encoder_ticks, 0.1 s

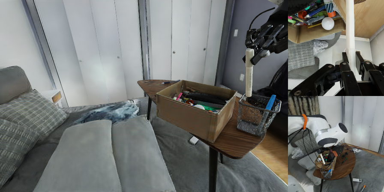R joints -7 -45 -10 -147 36 94 -108, 311 76 246, 1 70 -72, -100 1 -1, 18. Camera 43 467 332, 86 -27 -43, -32 -95 -6
1966,1533,1937,371,2455,3117,814,18

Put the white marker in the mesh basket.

1957,1553,1934,320,2432,3175,758,0
